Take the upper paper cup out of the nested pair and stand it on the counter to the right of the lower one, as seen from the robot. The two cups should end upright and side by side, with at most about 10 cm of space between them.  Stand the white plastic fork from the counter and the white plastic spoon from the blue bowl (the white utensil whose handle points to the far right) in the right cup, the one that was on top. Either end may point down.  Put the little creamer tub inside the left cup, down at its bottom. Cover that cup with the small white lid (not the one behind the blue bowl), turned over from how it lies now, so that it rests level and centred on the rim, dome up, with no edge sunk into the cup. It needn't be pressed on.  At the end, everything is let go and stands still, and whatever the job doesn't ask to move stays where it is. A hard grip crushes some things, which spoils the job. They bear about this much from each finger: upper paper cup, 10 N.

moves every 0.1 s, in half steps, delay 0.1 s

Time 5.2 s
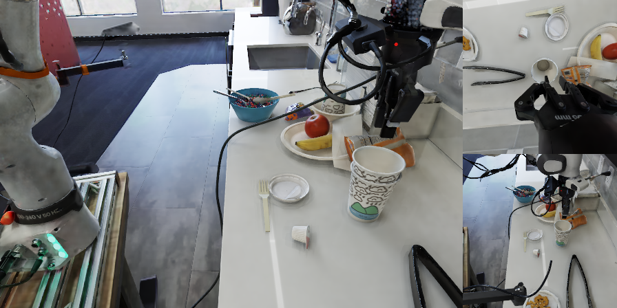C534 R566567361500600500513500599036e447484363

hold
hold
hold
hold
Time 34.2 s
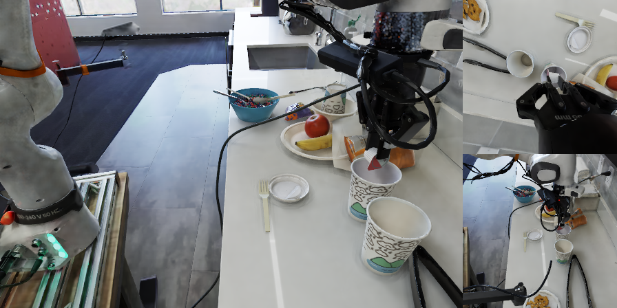C534 R562573353502600495476505597026e443481361

R520512527510504505490
R514510525510502505490
R510510523510500505490
R508510524510500505490
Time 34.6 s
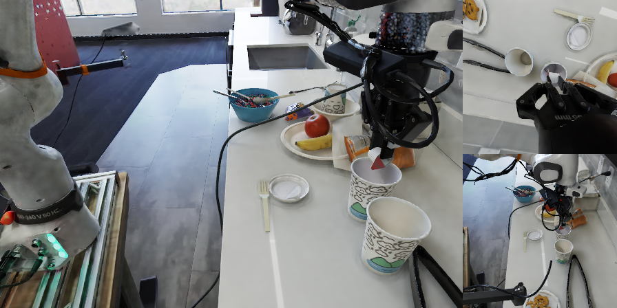C534 R564574354502600495478505598026e445482361

R508510524510500505490
R507510518508498503490
R507508512506498502490
R504504504
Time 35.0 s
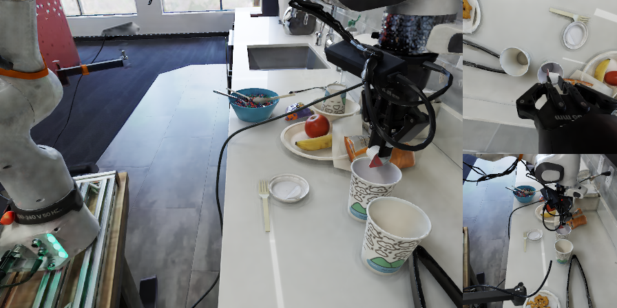C534 R564575357500600499479501598026e446483361

hold
R498496496
R498496496
R496498496
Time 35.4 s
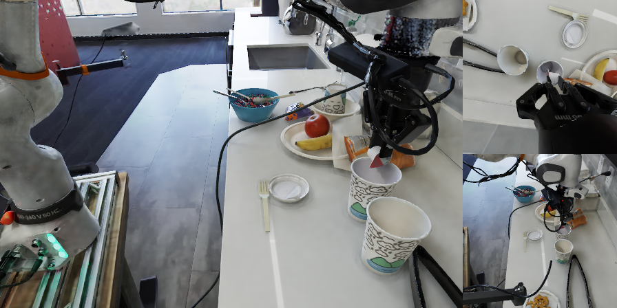C534 R565575357499600500479500598026e447484361

R496498498
R496498500
R496498500
R496498500
R496498500
R496498500
R496498500
R496498500
R496500500
R496500500
R496502500
R496502500
hold
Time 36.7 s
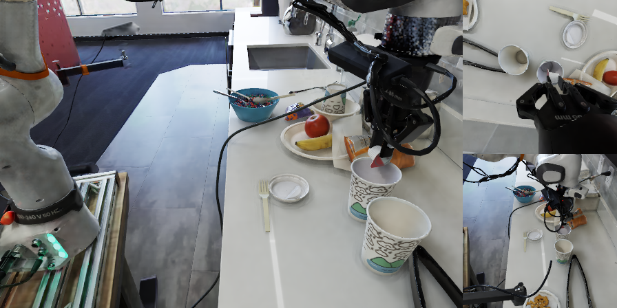C534 R565575356500600500478500598026e447484360

hold
hold
hold
hold
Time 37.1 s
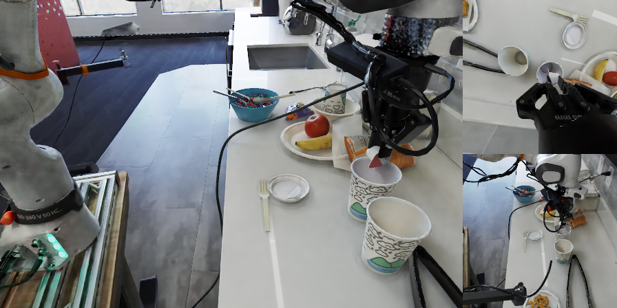C534 R564575356499600500478499598026e447484360

hold
R504526500
R506550502
R508568501
R512576501
R514560501
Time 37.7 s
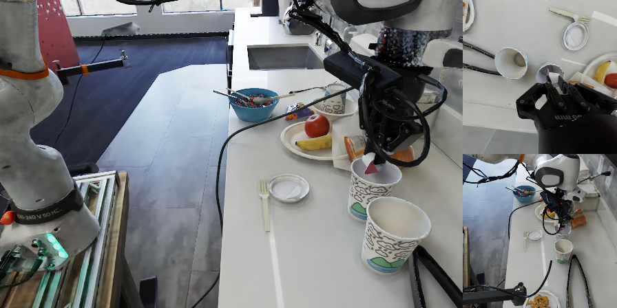C534 R563580357498600500478499598026e447484360

R516554501
R518546501
R518542501
R516534501
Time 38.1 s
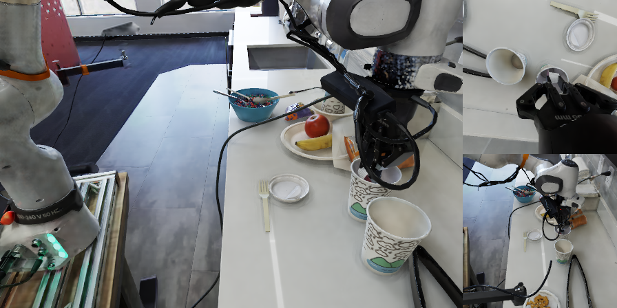C534 R563587357498600501478499598026e449485360

R516532501
R516530501
R518530501
R518530501
